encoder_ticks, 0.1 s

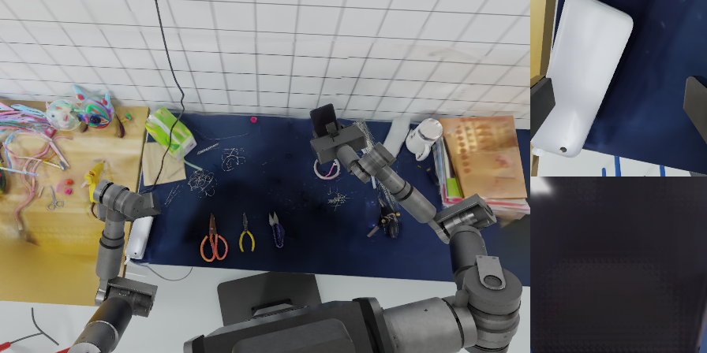R joints 137 -63 -128 -99 20 81 28, 597 -295 108, 75 0 -67, 11 -98 13, 79. L joints -114 -90 118 -113 -16 133 -37, 439 336 102, 0 0 -100, -1 -100 0, 61. Camera 121 20 1287, 29 -7 -95, -22 -98 0
3604,1329,594,926,2277,2966,2369,79,748,1026,3393,764,1866,3564,1628,61

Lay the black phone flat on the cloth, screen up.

3634,1357,580,951,2366,2951,2268,38,748,1026,3393,764,1866,3564,1628,60
